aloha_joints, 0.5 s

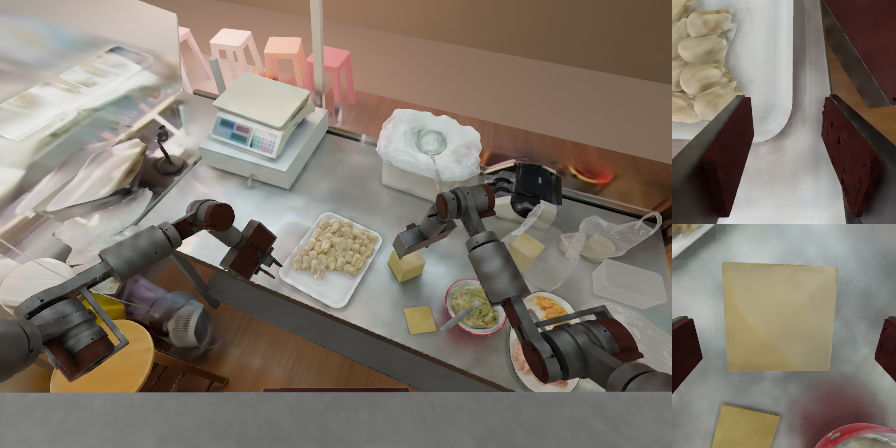R joints 131 -89 -105 -56 9 83 -12, 571 -233 137, 23 2 -97, 40 -91 8, 84. L joints -118 -82 140 -61 -53 63 93, 525 187 96, -4 -46 -89, -85 48 -21, 33. Torso joints 252. Base. Camera 62 0 960, 59 0 -81, 0 -100 0
[-2.067, -1.427, 2.444, -1.066, -0.928, 1.099, 1.629, 0.40, 2.291, -1.558, -1.840, -0.983, 0.153, 1.448, -0.203, 1.00, 0.252, 0.000, 0.000, 0.000]

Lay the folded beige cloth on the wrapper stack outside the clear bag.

[-2.067, -1.427, 2.444, -1.066, -0.928, 1.099, 1.629, 0.40, 2.298, -1.463, -1.846, -1.164, 0.218, 1.717, -0.385, 1.00, 0.252, 0.000, 0.000, 0.000]
